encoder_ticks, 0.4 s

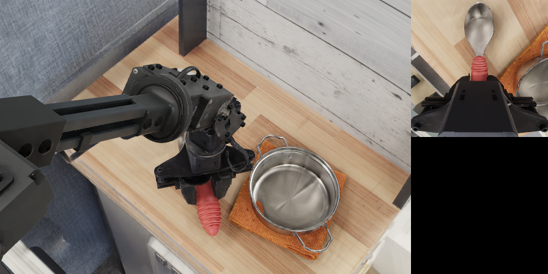R joints 4 3 39 2 49 -52, 245 18 48, -1 0 -100, 81 -59 -1, 24. Camera 35 -168 595, 40 35 -84, 66 -75 0
2099,2079,2490,2074,2603,1459,24

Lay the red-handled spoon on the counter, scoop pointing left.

1946,2023,2538,2080,2606,924,0
